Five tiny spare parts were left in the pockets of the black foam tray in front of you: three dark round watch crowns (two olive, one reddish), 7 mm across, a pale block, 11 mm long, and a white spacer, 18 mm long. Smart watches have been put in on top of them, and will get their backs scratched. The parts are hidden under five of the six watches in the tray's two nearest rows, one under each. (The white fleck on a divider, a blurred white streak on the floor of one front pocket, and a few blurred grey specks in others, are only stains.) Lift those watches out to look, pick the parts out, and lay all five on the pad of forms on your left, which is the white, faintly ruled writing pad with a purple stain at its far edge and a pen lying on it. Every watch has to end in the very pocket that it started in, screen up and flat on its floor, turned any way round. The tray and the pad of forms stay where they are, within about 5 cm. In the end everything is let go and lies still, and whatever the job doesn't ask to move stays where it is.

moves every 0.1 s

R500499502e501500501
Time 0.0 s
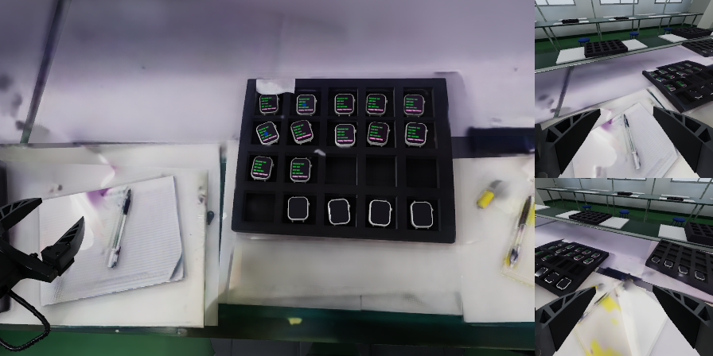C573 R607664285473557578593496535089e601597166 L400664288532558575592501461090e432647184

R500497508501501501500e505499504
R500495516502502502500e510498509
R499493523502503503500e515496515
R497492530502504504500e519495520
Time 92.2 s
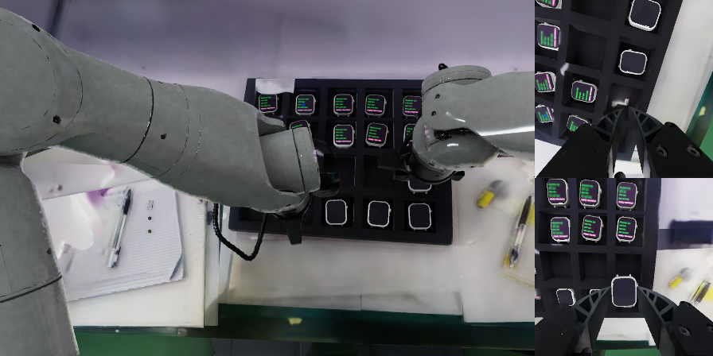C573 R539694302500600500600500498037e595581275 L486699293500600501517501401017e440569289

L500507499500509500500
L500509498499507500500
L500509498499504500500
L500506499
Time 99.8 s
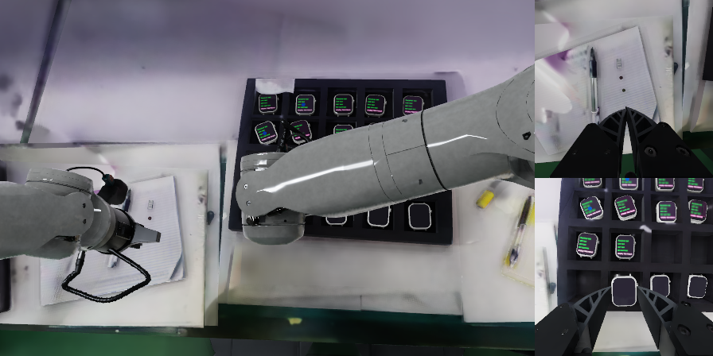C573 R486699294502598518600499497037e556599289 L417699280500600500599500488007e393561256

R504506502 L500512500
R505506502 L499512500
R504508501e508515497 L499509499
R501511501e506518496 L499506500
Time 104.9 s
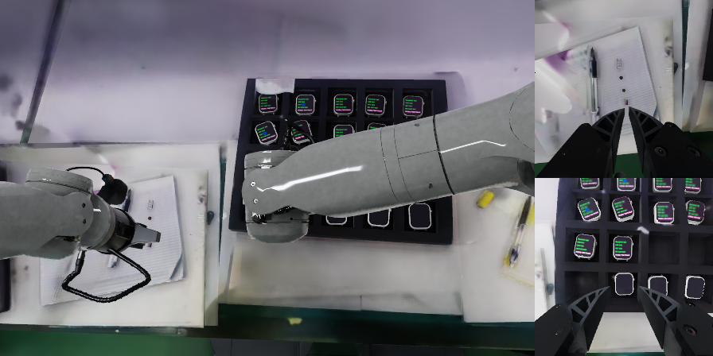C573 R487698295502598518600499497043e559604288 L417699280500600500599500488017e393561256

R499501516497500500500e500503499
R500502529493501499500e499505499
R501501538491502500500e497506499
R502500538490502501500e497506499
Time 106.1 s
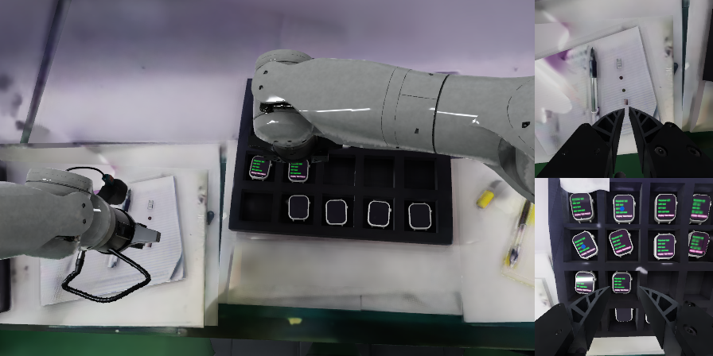C573 R489698313500600500600500495043e558607287 L417699280500600500599500488017e393561256

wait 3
R498504499500501500500
R497507498500502500500
R497509498500502500500
R499508499501502500500e500513496
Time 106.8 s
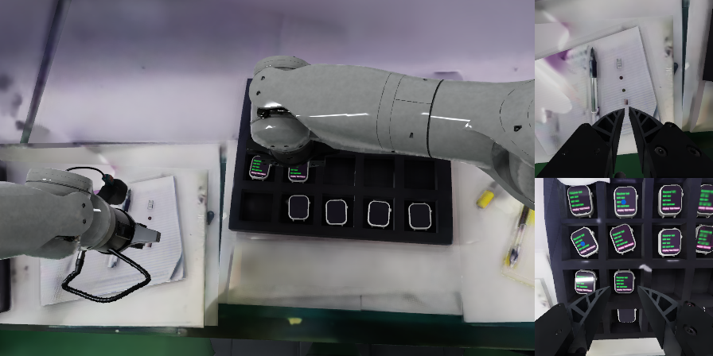C573 R488701312500600500600500494043e557608287 L417699280500600500599500488017e393561256

R500505500e502513496
R500504500
R501505502
R501506502
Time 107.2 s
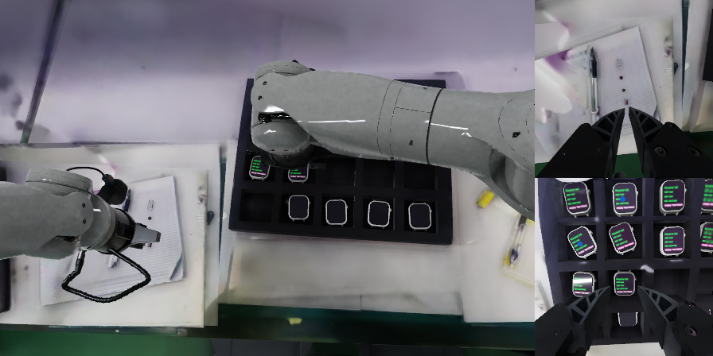C573 R488703312500600500600500492043e557612286 L417699280500600500599500488017e393561256

R501506501
R501506501
R501505501
R500505501
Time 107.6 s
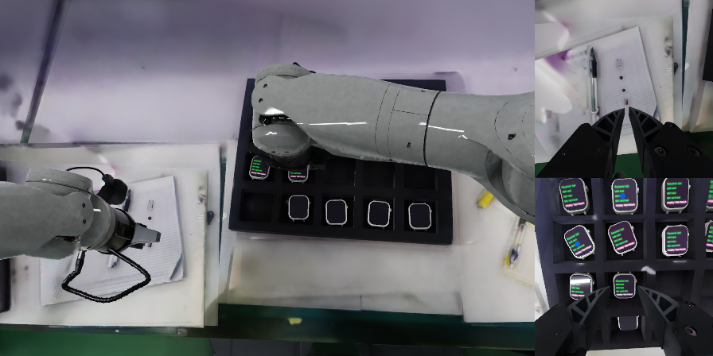C573 R487704312500600500600500492043e556613286 L417699280500600500599500488017e393561256

R500505501e500508497
R501505500e500508497
R501505500
R502504502
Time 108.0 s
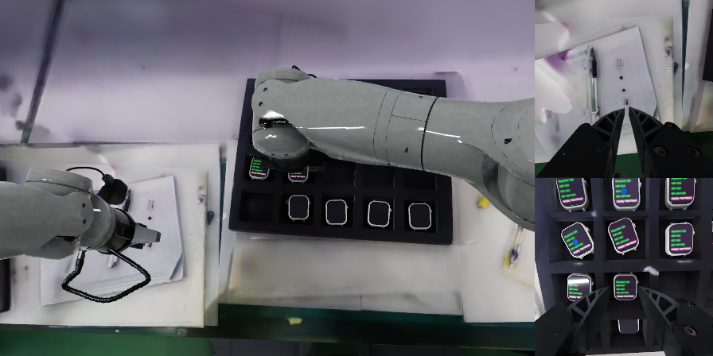C573 R487706312500600500600500493043e556615285 L417699280500600500599500488017e393561256

R502505502
R501505501
R501505501
R501504501
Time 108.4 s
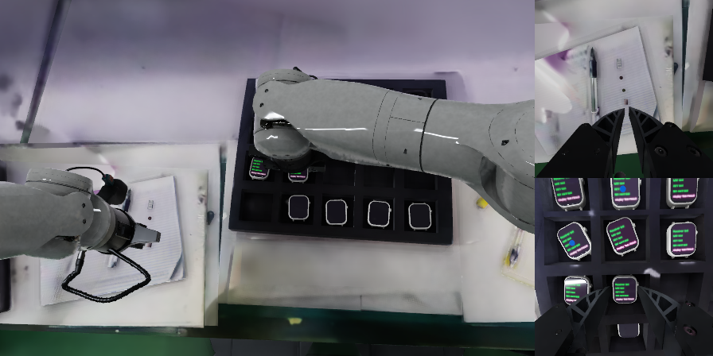C573 R488708312500600500600500492043e556615285 L417699280500600500599500488017e393561256

R501503501
hold
hold
hold
R501500501500500500488
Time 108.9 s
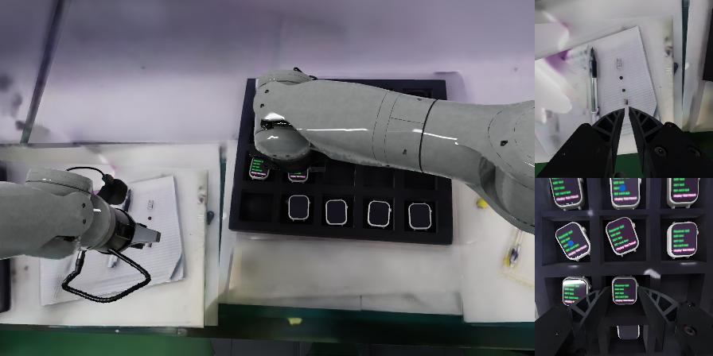C573 R488708312500600500600500492040e556616285 L417699280500600500599500488017e393561256

R500500500500500500488
R500500500500500500492
R500500500500500500494
R500500500500500500494
R500500500500500500494
R500494500500500500504
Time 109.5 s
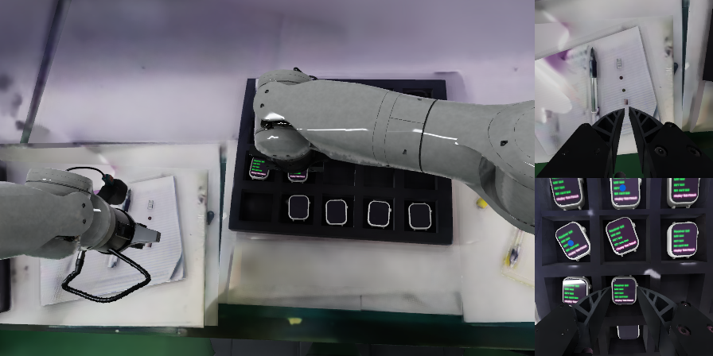C573 R488708312500600500600500493037e556615285 L417699280500600500599500488017e393561256

R500488500
R500484501
R500483502
R500484501
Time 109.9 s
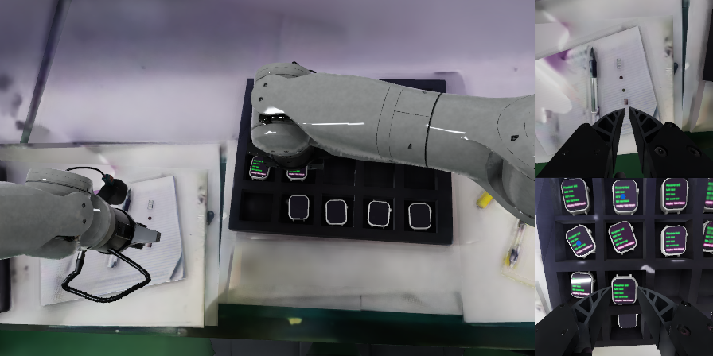C573 R488703312500600500600500493037e557613285 L417699280500600500599500488017e393561256

R500484501
R500485501
R500491502
R500496501
